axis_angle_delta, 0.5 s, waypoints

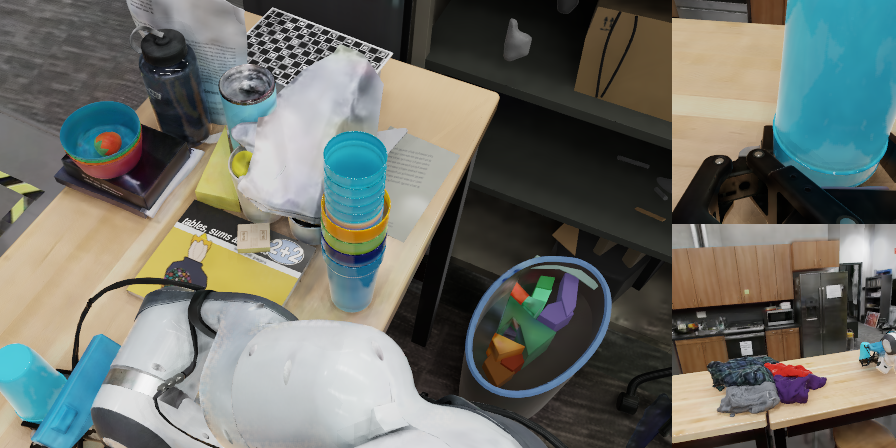R 324 648 20, -3 91 -41, 100 2 -1, 74. Camera 145 159 910, 54 20 -82, 35 -94 0

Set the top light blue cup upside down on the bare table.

position: 0.3 0.6 -1.3; rotation: -0.56 -0.66 0.50 0.6; gripper: 5.3
